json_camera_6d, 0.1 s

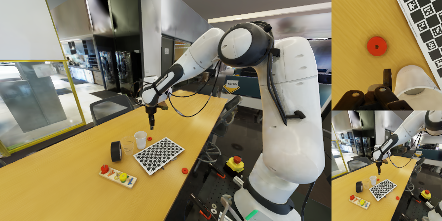R -102 110 804, -3 89 46, 24 45 -86, 54. Camera 609, 3 -90 -43
{"arm": {"position": [-0.102, 0.110, 0.804], "rotation": [0.971, -0.078, 0.225, 0.236, 0.451, -0.861], "gripper": 0.054}}

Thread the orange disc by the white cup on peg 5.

{"arm": {"position": [-0.125, 0.133, 0.869], "rotation": [0.967, -0.083, 0.242, 0.254, 0.420, -0.871], "gripper": 0.054}}
